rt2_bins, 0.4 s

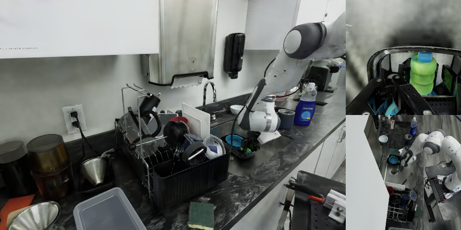R 428 -470 47, 17 -18 -97, 48 88 -8, 57. Camera 244 552 622, 55 -76 -35, -81 -58 -1

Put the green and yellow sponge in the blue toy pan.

0 128 128 130 128 128 128 93
